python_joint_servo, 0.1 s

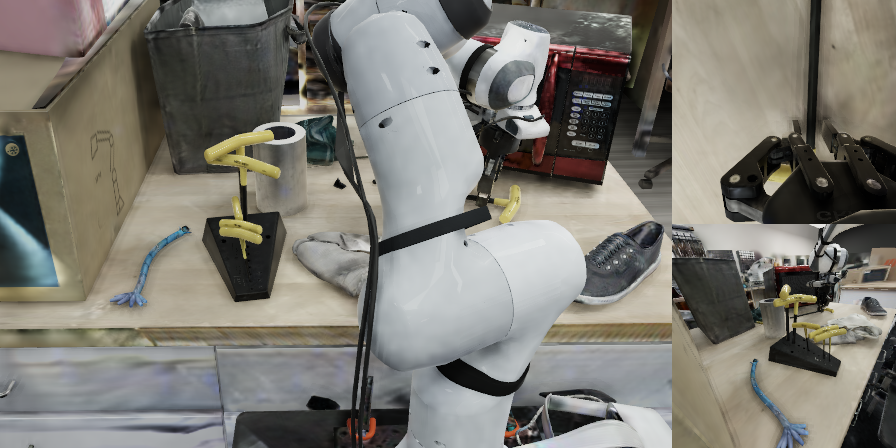R joints 28 43 -52 -104 48 124 65, 616 -171 16, 4 11 -99, 92 -40 -1, 32. Camera -546 159 687, 85 -3 -53, -3 -100 0
arm.servo_j([0.488, 0.743, -0.913, -1.823, 0.840, 2.157, 1.141])
arm.gripper.move(0.032)

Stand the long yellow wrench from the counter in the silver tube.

arm.servo_j([0.489, 0.741, -0.911, -1.829, 0.847, 2.167, 1.135])
arm.gripper.move(0.023)
